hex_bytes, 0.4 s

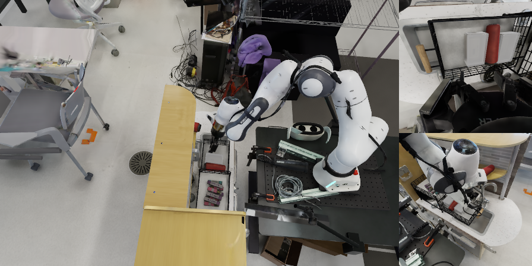R 64 1314 696, -24 95 -22, -12 -25 -96, 69. Camera 1469, 0 86 51, 100 0 0

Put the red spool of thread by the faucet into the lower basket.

5877DE4219EC51889B37D
